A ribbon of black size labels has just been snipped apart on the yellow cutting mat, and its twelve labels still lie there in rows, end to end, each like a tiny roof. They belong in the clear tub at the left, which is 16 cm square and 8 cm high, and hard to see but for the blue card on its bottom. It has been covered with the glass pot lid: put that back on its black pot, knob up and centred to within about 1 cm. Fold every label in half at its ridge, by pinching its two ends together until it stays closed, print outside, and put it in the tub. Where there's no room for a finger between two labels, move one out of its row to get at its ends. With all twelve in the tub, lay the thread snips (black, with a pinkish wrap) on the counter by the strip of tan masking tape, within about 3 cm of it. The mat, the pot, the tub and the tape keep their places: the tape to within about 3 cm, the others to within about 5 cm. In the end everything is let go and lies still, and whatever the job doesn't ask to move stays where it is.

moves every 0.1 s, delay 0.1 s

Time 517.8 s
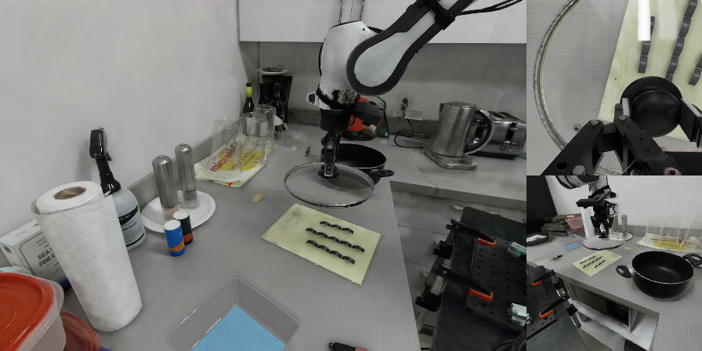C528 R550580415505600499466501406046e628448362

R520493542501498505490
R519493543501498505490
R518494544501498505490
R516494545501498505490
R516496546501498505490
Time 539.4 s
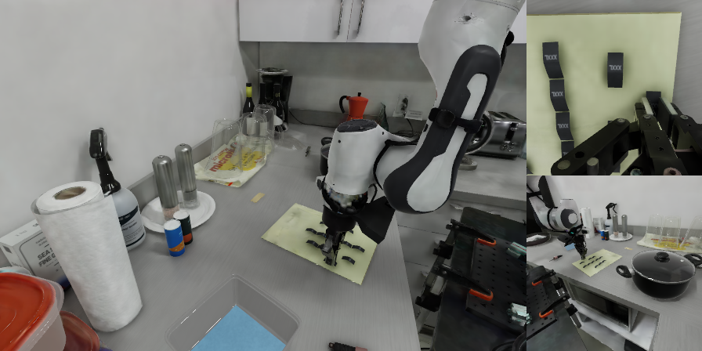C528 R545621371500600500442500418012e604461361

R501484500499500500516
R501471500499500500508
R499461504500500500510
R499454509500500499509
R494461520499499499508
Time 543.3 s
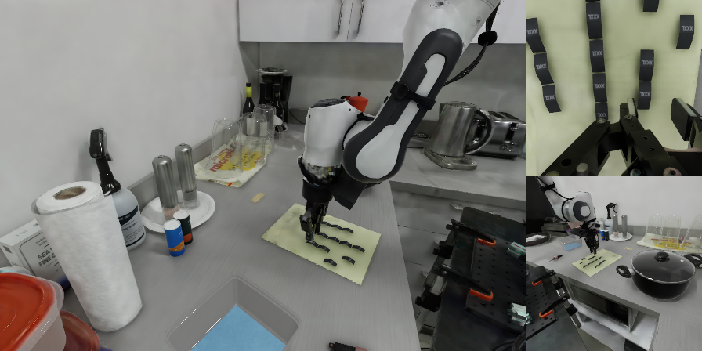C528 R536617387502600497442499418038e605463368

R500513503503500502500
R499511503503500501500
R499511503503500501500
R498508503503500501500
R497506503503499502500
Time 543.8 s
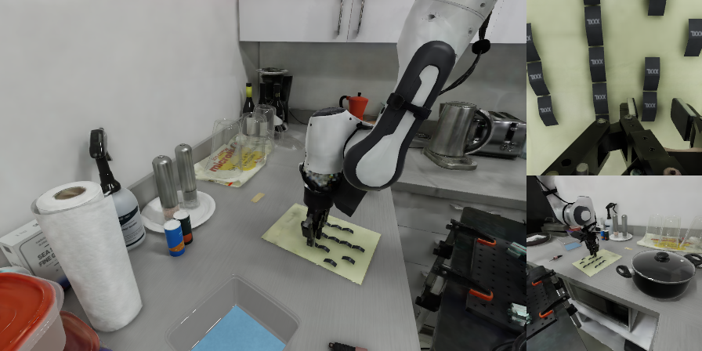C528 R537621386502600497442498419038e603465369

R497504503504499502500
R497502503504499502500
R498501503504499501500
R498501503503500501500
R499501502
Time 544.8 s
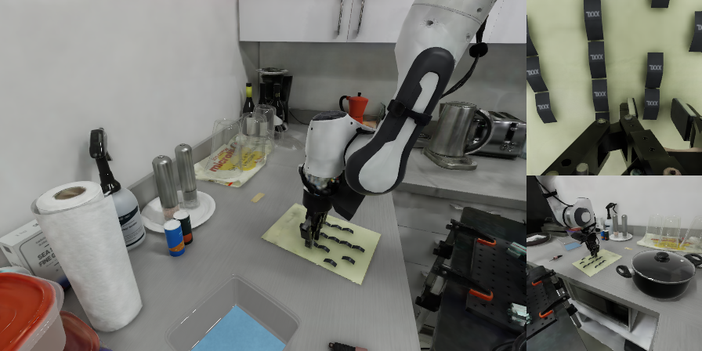C528 R536622387500600500442500418038e602466369

hold
R501501500
R501503500
R501503500
R501502500
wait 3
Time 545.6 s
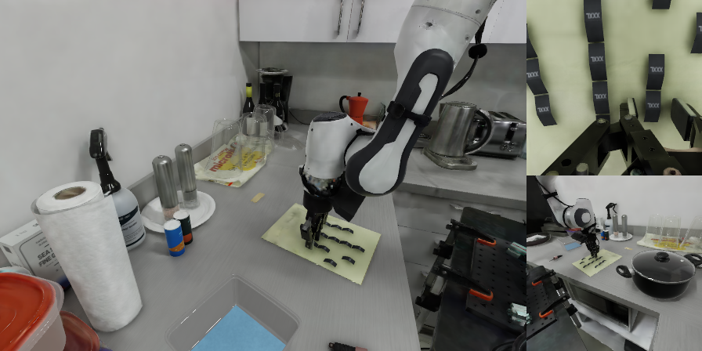C528 R536622387500600500442500418038e602466369

hold
R500500500500499500462
R500500500500499500462
R500500500500500500464
R500500500500500500474
R500500500500500500483
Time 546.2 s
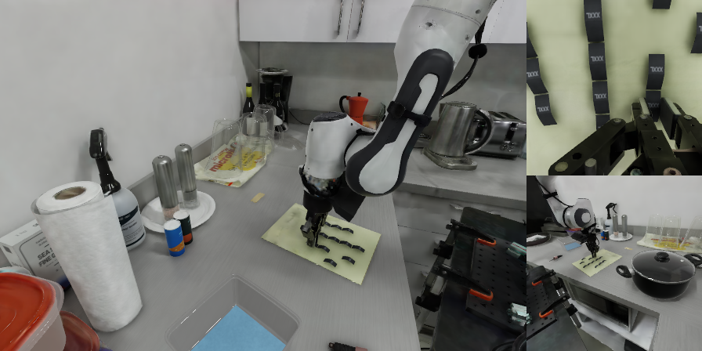C528 R536622387500600500442500418012e602466369

R500500500500500500488
R500500500500500500488
R500500500500500500488
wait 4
R500489500
R500478500
R499466499
R500456498
R498460489
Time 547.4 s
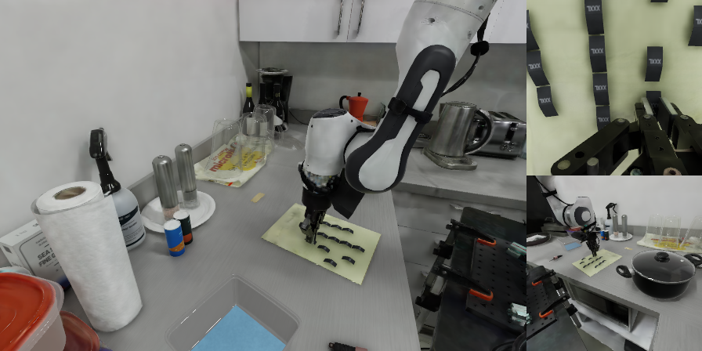C528 R534618388499600501443500418012e603464368

R497467480
R496487476
R497502476498501498490
R498510480498502498490
R500515486498502498490
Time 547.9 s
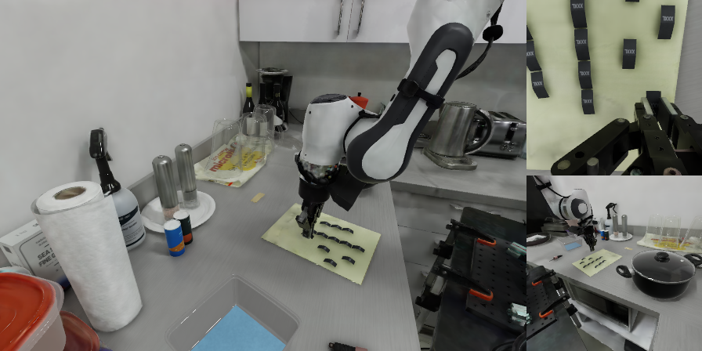C528 R532613382499600501444500417012e605462365

R500517493
R498516498
R497515500
R495513501
R495512500
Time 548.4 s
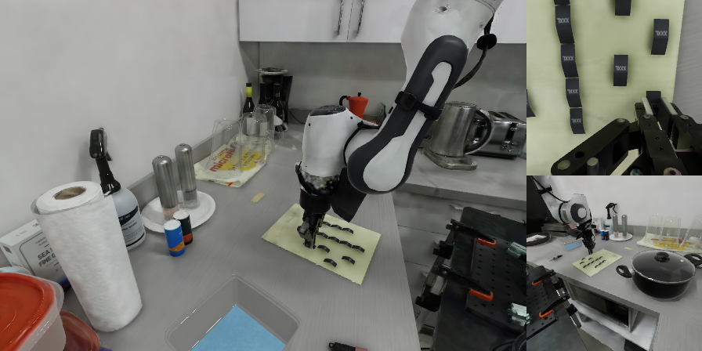C528 R533618381500600500443500418012e603464365

R494511500
R495510500
R495507501
R495505501
R495502501
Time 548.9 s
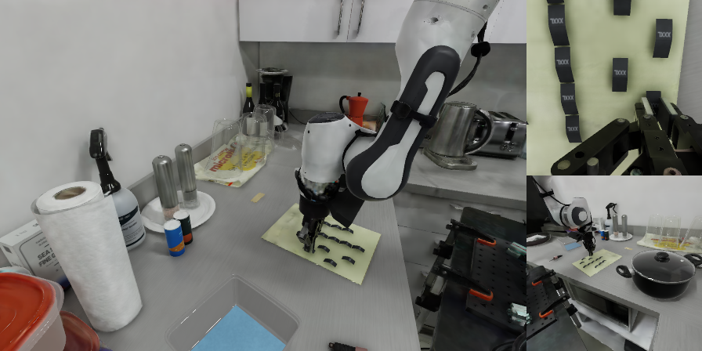C528 R533621380500600500443500418012e601466366

R495501501
R495501501
R495501501
R496501501
R498501500
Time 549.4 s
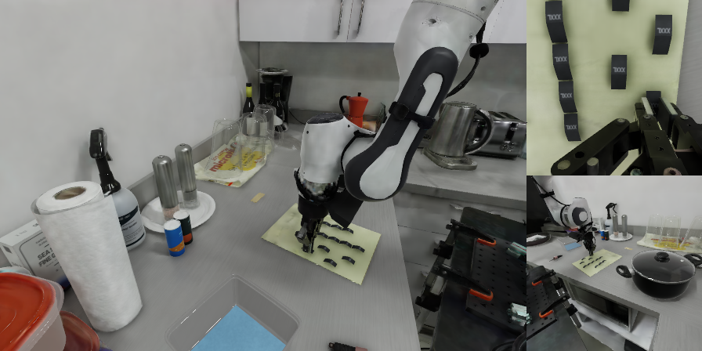C528 R532621381500600500443500418012e600466366

hold
hold
hold
hold
hold
R501498500500500499516
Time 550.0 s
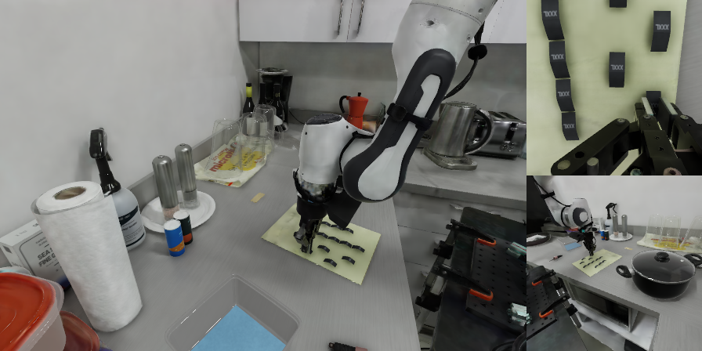C528 R531622381500600500442500418012e600467366

R501497500500500499516
R501484500500500499516
R501471500500500500508
R501461499500492500520
R501455497500483500519
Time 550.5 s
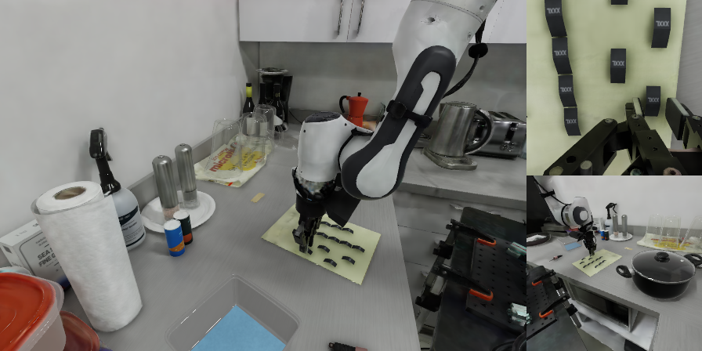C528 R530618381500600501443501418030e601465365

R504463496499464500517
R507475498499448500509
R510486500499437500500
R512493501499432499500
R510496500499430499500
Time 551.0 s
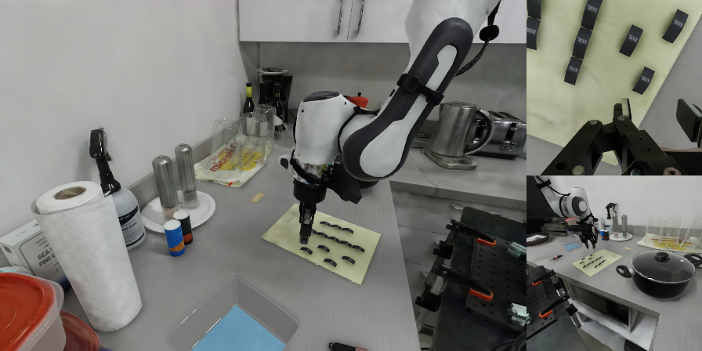C528 R529610381501600501507501400048e607461367

R508496499499429500500
R505497498499428500500
R504498498498428500500
R504510498498448500500
R502519498498469501500
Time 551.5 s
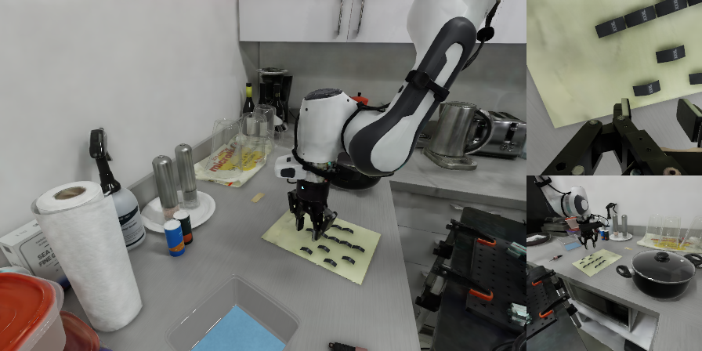C528 R531610381501600502575500434048e609462372

R501522498498484501500
R497523497498491502500
R494520499498495503500
R493517501499496503500
R493514501499497503500
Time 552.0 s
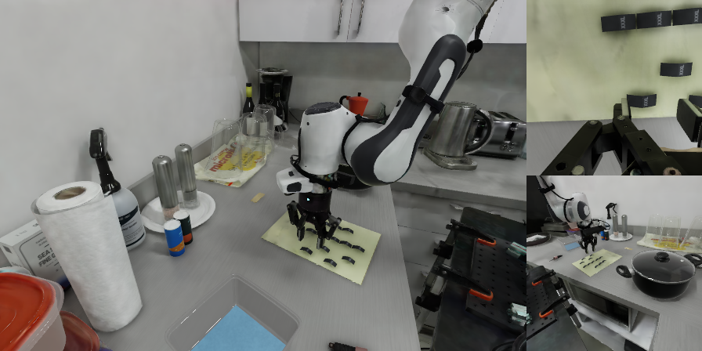C528 R533617381503600500580498440048e607466375

R493512500500497503500
R492511499500497503500
R493510499500498503500
R493507498500498503500
R493505499500499503500
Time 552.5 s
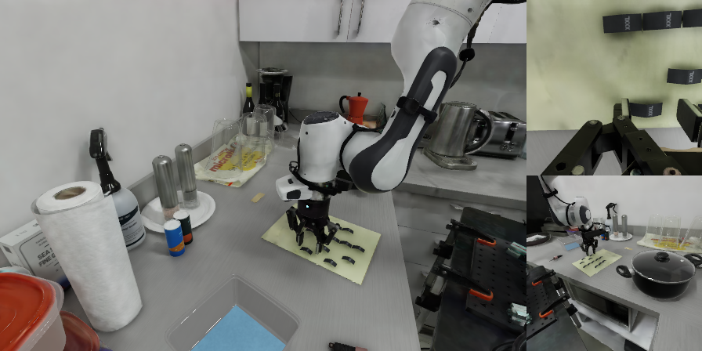C528 R533621381503600500581498442048e605468376

R493502499500499503500
R493500499499499503500
R494500499499499503500
R494500499499499503500
R496500499
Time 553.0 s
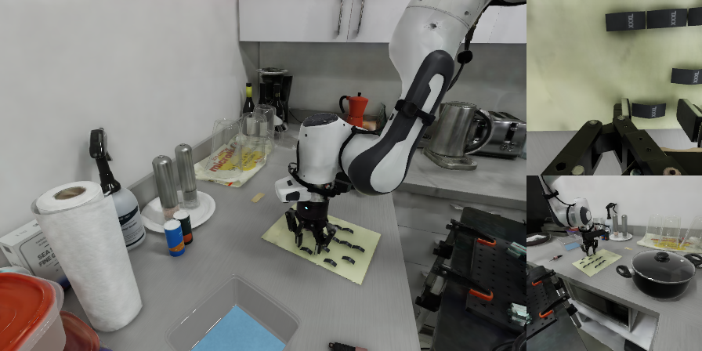C528 R532622381502600500581499442048e604469377

R497500499
hold
hold
hold
hold
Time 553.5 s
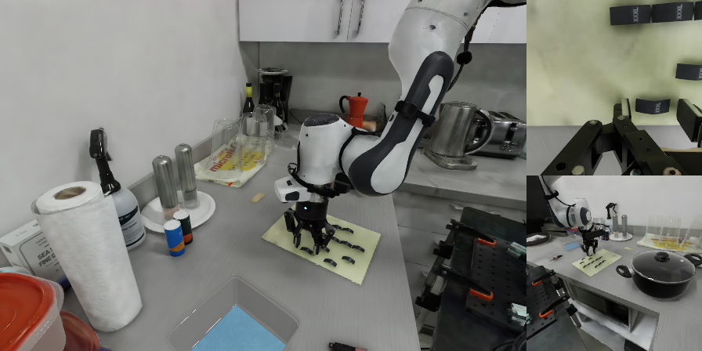C528 R531622380500600500582500442048e604469377

hold
R501501499
R500503499
R500503498
R500502499
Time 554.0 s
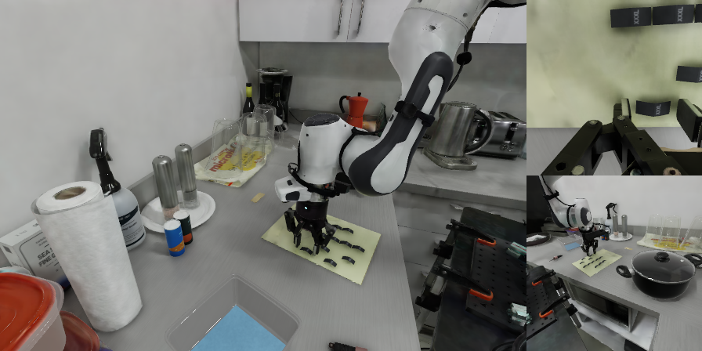C528 R531622381500600500582500442048e604469377

hold
hold
hold
hold
R500500500500500500460
R500500500500500500460
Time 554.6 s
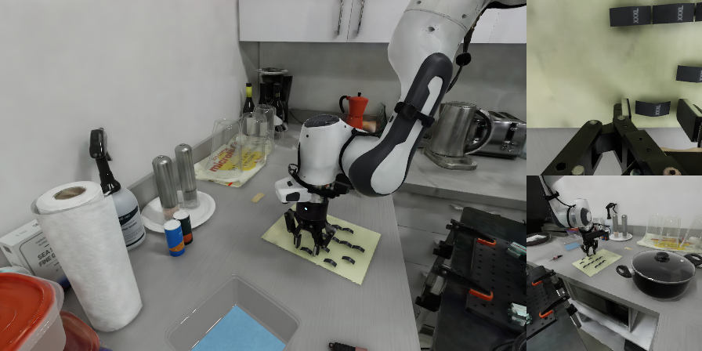C528 R531622380500600500582500442045e604470377

R500500500500500500460
R500500500500500500463
R500500500500500500472
R500500500500500500481
R500500500500500500490
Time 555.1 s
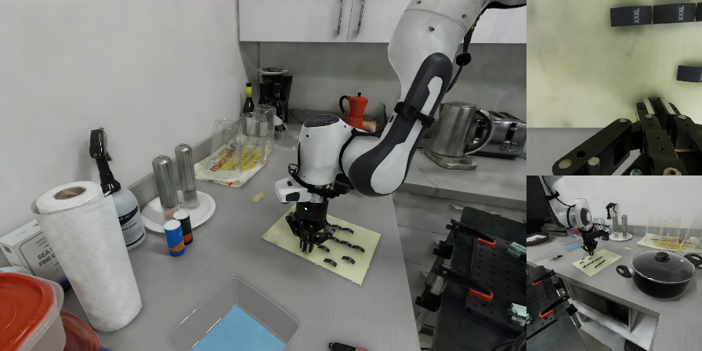C528 R531622380500600500582500443005e604470377

R500500500500500500495
R500500500500500500495
R500500500500500500495
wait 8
R500482499
R499463498
R495454489
R495448482
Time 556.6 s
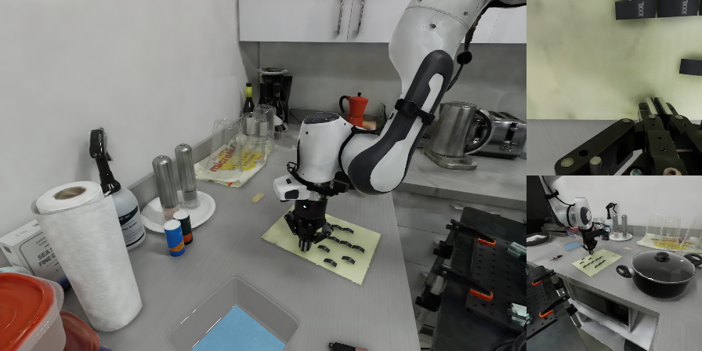C528 R528618380498600499582501443005e605468377

R494455470502501497495
R494463461501501497495
R493471457501501497495
R492477456501502496495
R490480456501503496495
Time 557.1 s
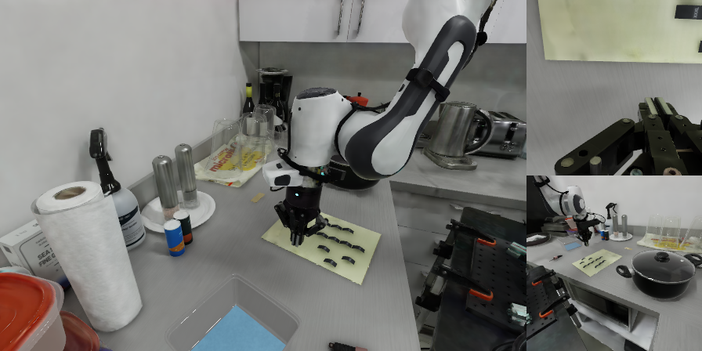C528 R521606367497600499584502445005e608463371

R487480457501504497495
R484480458501504497495
R483481458501504497495
R483482458501504497495
R482484457501504497495
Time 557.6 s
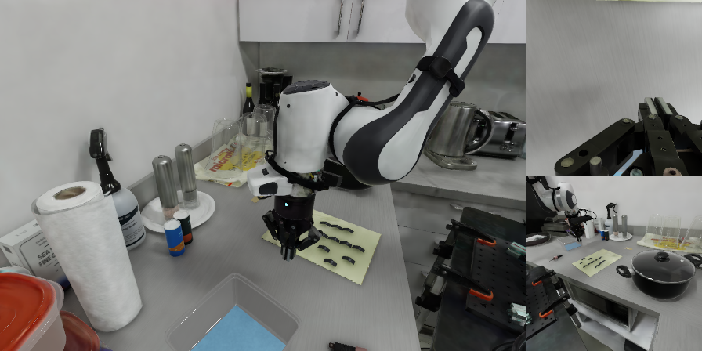C528 R514601352498600499584502446005e605462365

R481487456501504497495
R480490455500504497495
R479495454500504497495
R479498453500504496495
R478501453500504496495
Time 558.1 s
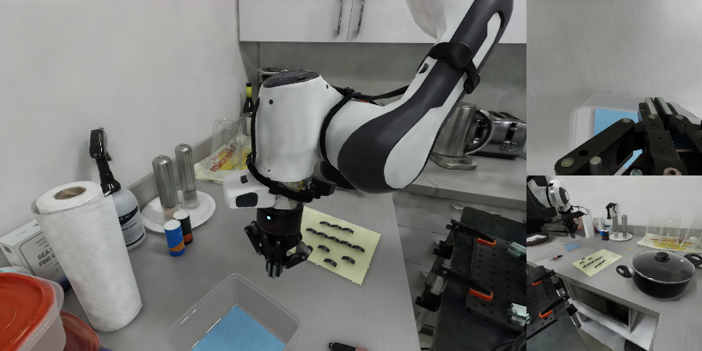C528 R506597336497600500584503446005e600464359

R477501454500504497495
R477502454500504497495
R477502456500504497495
R477505457501504497495
R476508458501504497495
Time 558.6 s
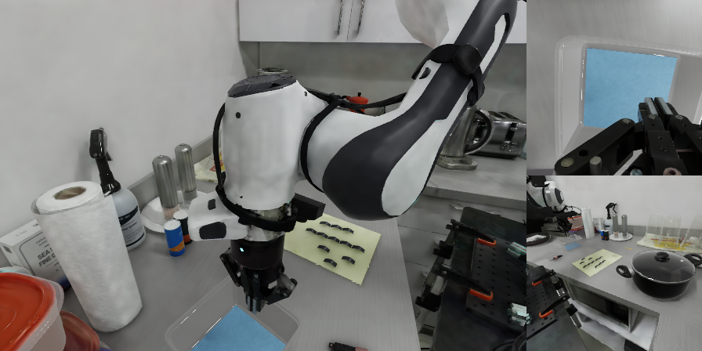C528 R497597319498600499583501445005e593469354

R478519462501503497495
R481527468502503497495
R486526479502503498495
R490528489503503498495
R493526496503503499495
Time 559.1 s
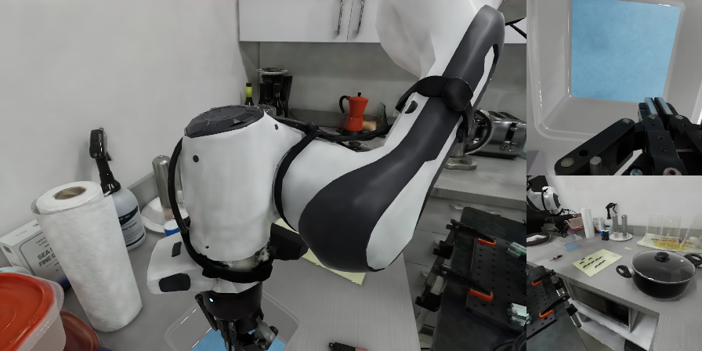C528 R492604307499600498583499445005e586477349

R495523499503503499495
R496519499503503500495
R496516498502502500495
R496513497502502500495
R496511497502502501495
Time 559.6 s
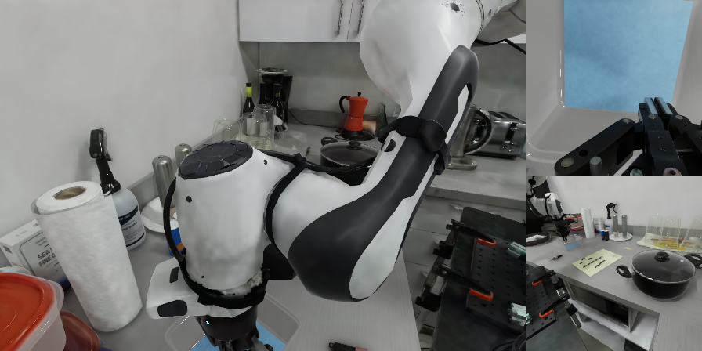C528 R491612308501600498583498444005e582483348

R496510497502502501495
R496510497503502501495
R497509498503502501495
R497507498503502501495
R497504498502502501495
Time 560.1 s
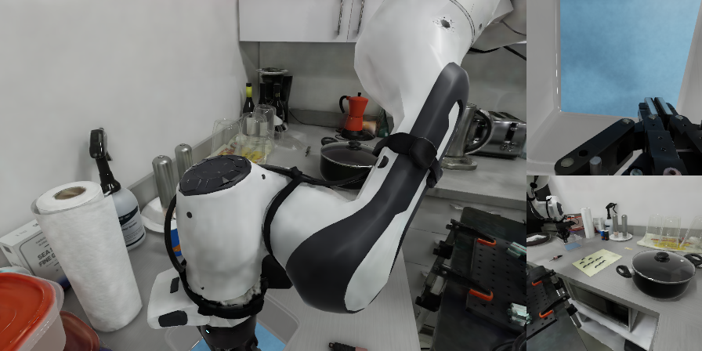C528 R491615307501600498583498444005e581485348

R497501498502502501495
R497500498502502501495
R498500499502502500495
R498500499502502500495
R498500499502502500495
hold
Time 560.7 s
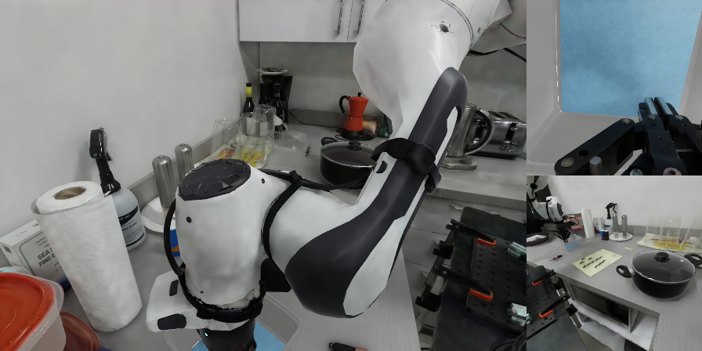C528 R490616307500600499582499443005e581486347

hold
hold
R501500502
R502500502
R502500501
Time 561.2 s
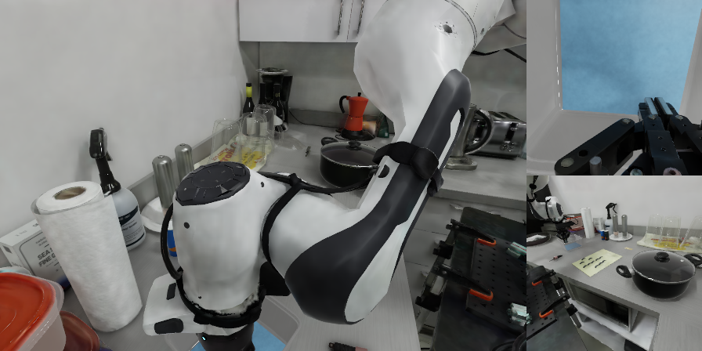C528 R490616307500600500582500442005e581486346

hold
hold
hold
hold
R500497499500500500514
